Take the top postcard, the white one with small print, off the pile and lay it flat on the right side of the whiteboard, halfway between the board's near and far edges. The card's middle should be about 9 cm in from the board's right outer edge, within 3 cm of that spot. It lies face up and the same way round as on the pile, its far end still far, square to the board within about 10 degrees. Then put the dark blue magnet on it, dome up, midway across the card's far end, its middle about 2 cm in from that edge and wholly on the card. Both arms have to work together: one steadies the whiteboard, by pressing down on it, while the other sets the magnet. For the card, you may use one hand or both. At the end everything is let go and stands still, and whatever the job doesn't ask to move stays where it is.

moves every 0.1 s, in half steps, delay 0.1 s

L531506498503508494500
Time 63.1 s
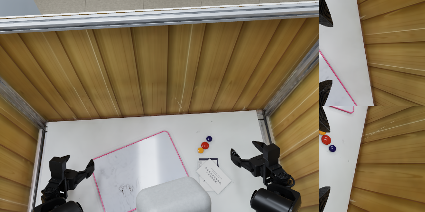C564 R581774338471558576594503533093e577764220 L416778328516561577598499481093e433764210

L561514498505516491500
L573522493504520486500
L551518495501514490500
Re515494494 L549516492501510490491e500488472
Re517494492 L566516492504514486491e500484466
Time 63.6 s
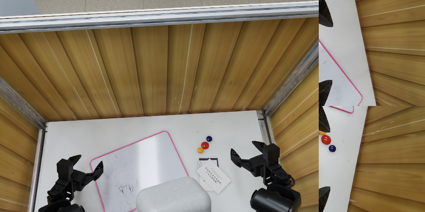C564 R581774338471558576594504533093e577764219 L429780327529557577595492469092e437763206

R504500499 L570520489504516486492
L545516492501510490500
L552514491500508486494
L566514490502510482495e493486473
L578518488503512480500e488482468
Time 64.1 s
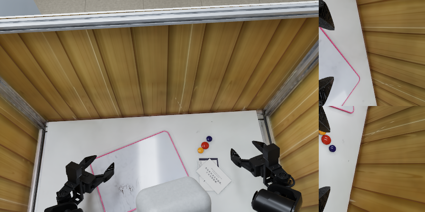C564 R581774338471558576594503533093e579764219 L443783326543550575590483460082e439761201

Re519492492 L544518488499508490500
Re521492491 L550514488498506488495
R504500499 L564512488496506481495e496492485
L576516486497506475500e494488483
L546516488498506488500
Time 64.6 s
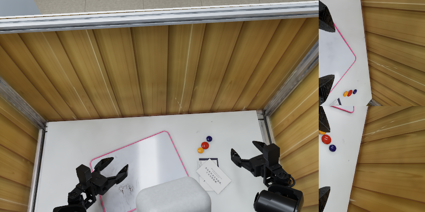C564 R582774338472558576594503533093e582762217 L459786324555542572583470454076e439758196

R495514489500492500483 L548516486494504485495
R495530479500482500483 L562514486490502481495
R500544470498480500486e529470447 L577518482489502476500e497494492
R505532480498490500494e533474464 L550510488494502483500e473490490
R507532479496488497482 L546516484490502487494
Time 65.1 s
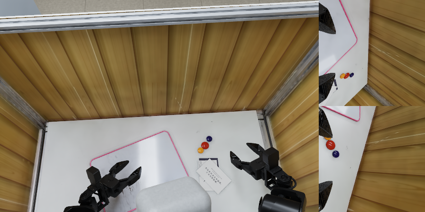C564 R580779335463557573590503543077e584759211 L473788321563536569576454454071e440757194

R497534475498480498483 L559518483484500482495
R500542472498482498486 L569514483485500478500e508502501
R500546470498480500478 L567514485483500480494e503502504
R496548467498476500482e542464473 L569522479476500481494
R502540472498482500487e543466479 L559516483480498483500
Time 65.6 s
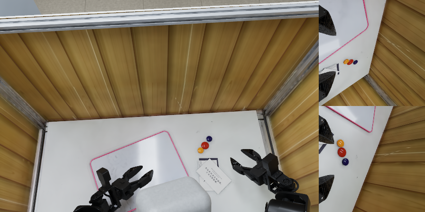C564 R578787329452558566581501559052e589754205 L487793316568535564568437462065e440757194

R500544468496480499478 L558512487480498483493e515506508
R495550465498474500481 L563518482472498482495e514510514
R499540476498482500486 L548516484479500489500
R499542474498482500479 L548514486479498491493
R494546469500476500482 L559518481469498488494e522512519
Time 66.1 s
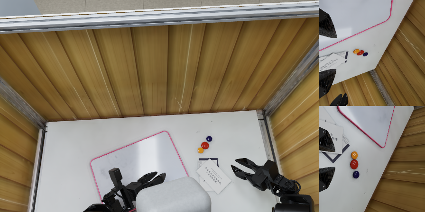C564 R577797322441559555568501573025e597749203 L500797312572539558560423478057e446759197

R497558463498476500478 L569518479464498485491e505514527
R496556467498476500486 L561524478463500491494
R498534482498486500494 L538516485478500495500
R500528488500492500500 L534510490482500496493e498508516
R498526486502490500500 L534514486476500497494e491508519
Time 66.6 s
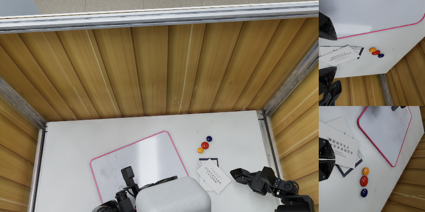C564 R576809314432560542553500585000e601748205 L513801308574547548553415501048e450762202

R498532484500490500500 L536516485476502497500
R501516494 L523510493488502498500
R501512496500496502500 L521506493490500497495e483504510
R501512496 L519506490488500498495e472504511
R501514496500496502500 L518512486488504500500
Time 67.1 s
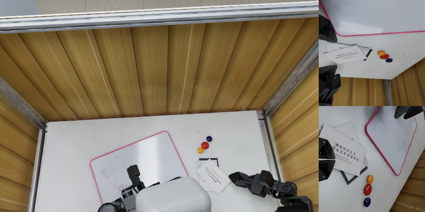C564 R575814311429561537546500589000e602748207 L519804305575552541551415514042e449764206

R499510496 L517506492490502499500
R500508498500498500500 L513504496492500499500
R500508500 L515502496492500499500e464502511
R502506500502498500500 L513504496492502499500e450504516
R500506500 L512510487494504501500
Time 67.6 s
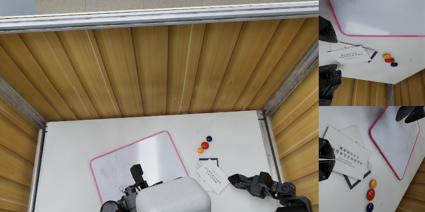C564 R575818309428561534543501590000e603748208 L522805304576555536550416521039e445764208

R502504500500498500500 L511506491494502501500
L506502497e477500509
R501496504 L504498501e475500507
R501498504
R501498504 L504498499
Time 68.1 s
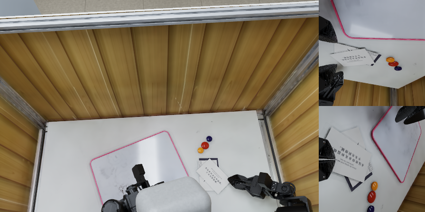C564 R575819308428561533542501591000e603748208 L524806303575557533551418524039e440765210

R501498504
hold
hold
hold
hold
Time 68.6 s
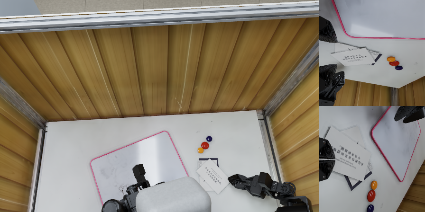C564 R575818309428561533542500591000e603748209 L524806303576556533551417523039e440765210

hold
R500510500 L523516511
R498520502 L546530522500498502500
R498528502 L561536524498496502500
R498518502 L543520512e490508529
R498518502 L543522512e479508536
R497520504 L543536512499502504500
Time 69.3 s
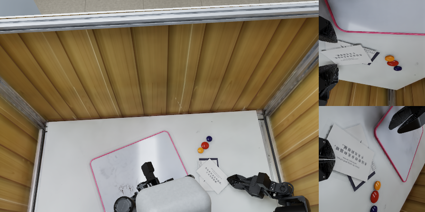C564 R575823309428561533542500591000e603750210 L533812308574557536551418525039e444767215

R498522502 L549534510
R498518502 L541522511498498500500
R498512502 L523514507e484504528
R498508500 L520514503e470504532
R498508500 L514522498
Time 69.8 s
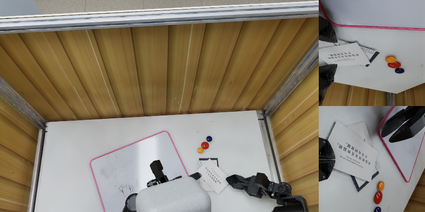C564 R575826310428561533542500591000e602751213 L542817311573558536552418526039e444768222

R498508500 L517520496
R498506500 L512516502
R498506500 L512512502e480502526
R498506500 L510510501e474500531
R498504500 L508514497
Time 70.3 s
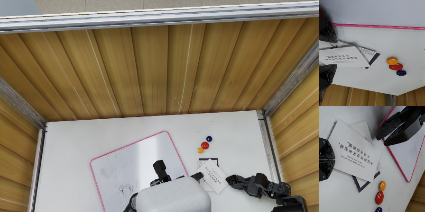C564 R575828310428561533542500591000e602751213 L545821312573558536552418526039e442769227

R498506498 L510512497
R500506498 L508512499
R500506498 L506506501e485500520
R498506498 L502504500e484498518
R499506496 L499506496
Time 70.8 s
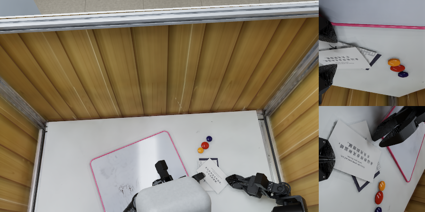C564 R575828310428560534542500591000e602752214 L547822312573558536552419526039e439769231

R501506496 L501504496
R501506496 L498504498
R501506496 L498504498
R501506496 L498504498
R499506496
R499506496
R501506496
R501506496
R501506496
R501506496
R501506496
R499506496 L511506506
R499506496 L522510513
R501506496 L528508516
